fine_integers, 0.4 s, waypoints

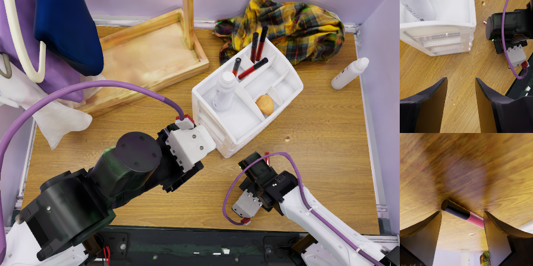R 215 -221 14, 12 -10 -99, 61 79 -1, 57. L 228 15 311, 45 -67 -58, -83 -56 0, 39. Camera 146 -4 826, 24 0 -97, 2 -100 1
21492,-22149,1423,9724,28337,-871,5674,22804,1478,31135,21790,-11591,11171,3879

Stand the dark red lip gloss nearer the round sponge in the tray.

21330,-22369,1109,9957,28220,-893,5725,22781,1467,31149,21784,-11603,11153,3792
